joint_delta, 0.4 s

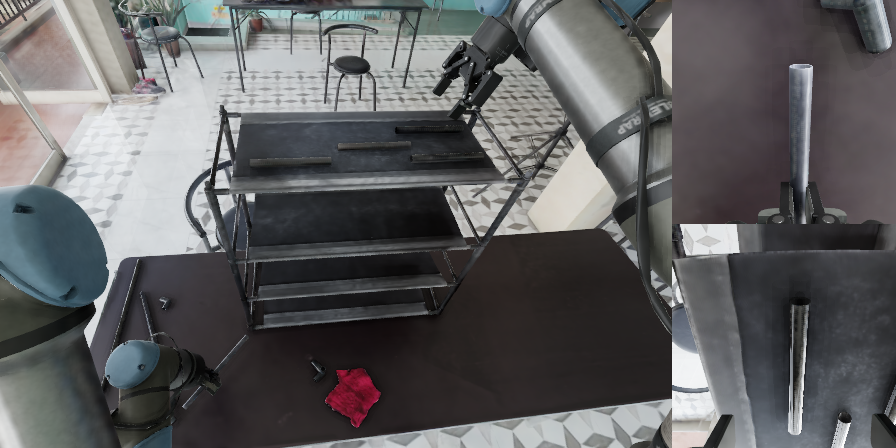R joints -86 -114 -51 -102 116 95, 660 -318 610, 0 42 -91, -100 0 0, 87. L joints -80 -128 -152 20 77 -131, 366 217 63, 20 -17 -96, 65 76 0, 11. Camera 74 -4 945, 65 -13 -75, -13 -99 6

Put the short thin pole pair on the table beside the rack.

R500500500500500500501 L341516569417519436489
